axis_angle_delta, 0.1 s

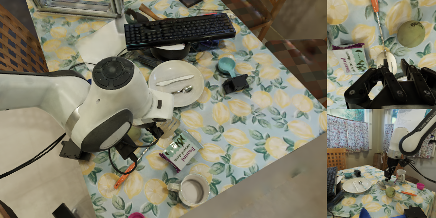R 623 18 98, 16 -2 -99, 14 99 0, 30. Camera 462 -176 717, 34 29 -89, 66 -75 0

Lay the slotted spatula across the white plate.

position: -3.2 -0.9 -0.7; rotation: 0.03 -0.14 0.99 6.5; gripper: 3.0
